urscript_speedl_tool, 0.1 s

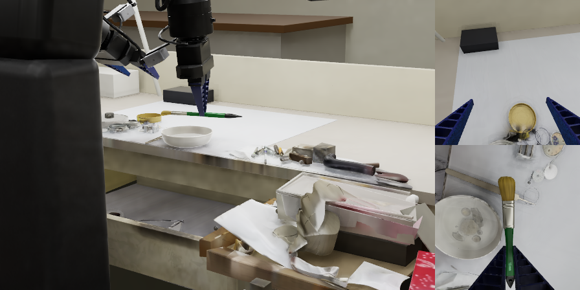R -36 278 1459, 2 99 10, 23 -11 97, 12. L -180 227 1657, 58 57 58, 72 -2 -70, 103. Camera 335, 0 23 97, 100 1 0

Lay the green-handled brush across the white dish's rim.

speedl(in_tool([0.020, -0.102, -0.010, 0.00, 0.00, 0.00]), a=5) # right
rq_move(241) # right
speedl(in_tool([0.000, 0.000, 0.000, 0.00, 0.00, 0.00]), a=5) # left
rq_move(0) # left
